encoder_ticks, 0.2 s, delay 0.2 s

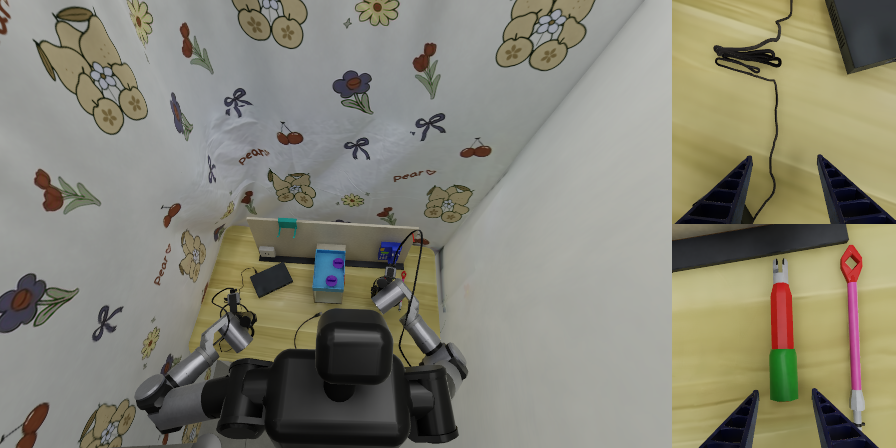R joints -28 -29 27 -104 -17 89 -41, 418 -205 53, 43 -9 -90, -18 -98 1, 44. L joints 8 64 -18 -126 23 65 29, 304 372 54, 46 16 -88, 26 -97 -4, 55. Camera -82 22 1413, 52 -1 -85, 2 -100 2
1732,1713,2357,860,1853,3056,1579,44,2134,2779,1838,619,2313,2792,2379,55

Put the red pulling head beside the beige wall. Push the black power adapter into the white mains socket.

1732,1713,2357,860,1852,3056,1579,44,2167,2768,1918,615,2417,2884,2291,54
